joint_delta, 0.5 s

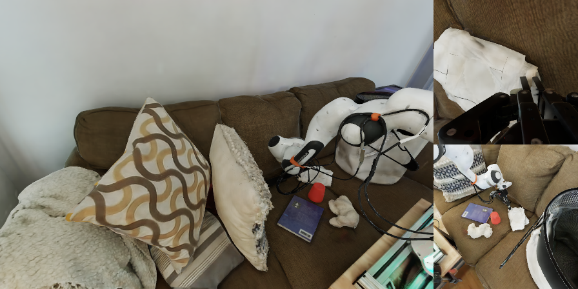R joints 1 88 -11 -65 -36 133 59, 583 -197 36, -21 -60 -77, 42 66 -62, 9. Camera 85 724 881, 68 -45 -58, -52 -85 6

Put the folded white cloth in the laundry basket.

R391154544099488727413491
